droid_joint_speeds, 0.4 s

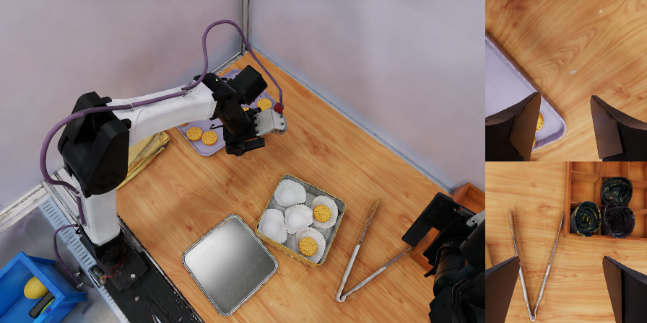R joints 20 100 99 -37 21 1, 468 -196 274, 82 -7 -57, 5 -98 19, 86. L joints -3 113 89 -47 12 37, 422 272 78, 29 -22 -93, -66 -75 -3, 53. Camera 156 2 764, 31 30 -90, 71 -71 0

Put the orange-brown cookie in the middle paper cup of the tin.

[0.00, 0.00, 0.00, 0.00, 0.00, 0.00, 0.00, 0.48, 0.14, 0.13, -0.25, 0.04, 0.60, 0.39]
